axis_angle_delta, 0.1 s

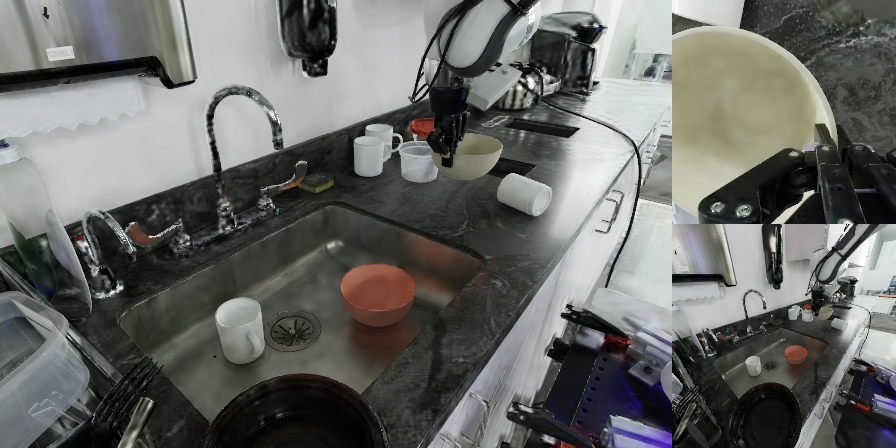R 498 -175 266, -1 -20 -98, 2 98 -20, 5. Camera 152 577 571, 58 -65 -49, -76 -65 -3

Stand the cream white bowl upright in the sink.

position: 0.8 -0.1 1.1; rotation: 0.38 -0.24 0.89 0.6; gripper: 0.0
